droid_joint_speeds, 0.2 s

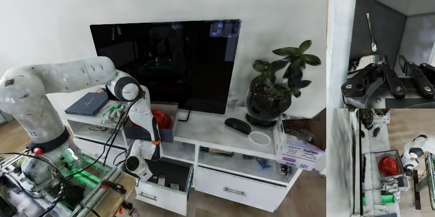R joints -28 90 -2 -99 135 140 -96, 337 -137 248, 49 23 -84, 79 30 54, 28. Camera -185 -631 1190, 72 43 -55, 48 -88 -7

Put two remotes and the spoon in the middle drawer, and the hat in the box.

[0.05, -0.35, -0.10, -0.31, 0.17, 0.75, 0.23, 0.68]
